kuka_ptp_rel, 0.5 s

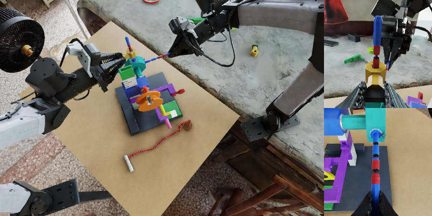R joints 22 96 64 -28 -56 -54, 295 -131 164, -4 87 -49, 100 4 -2, 8. L joints -43 90 43 44 28 0, 276 31 237, 31 -95 -4, -95 -31 3, 21. Camera -83 15 709, 36 -10 -93, -32 -95 -2

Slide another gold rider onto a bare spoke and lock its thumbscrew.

R: PTP_REL {A1 0.03, A2 0.10, A3 -0.18, A4 0.15, A5 0.16, A6 0.24}
R: GRIP(4.8)
L: PTP_REL {A1 -0.06, A2 5.46, A3 -3.53, A4 12.67, A5 -0.04, A6 -0.53}
L: GRIP(8.6)
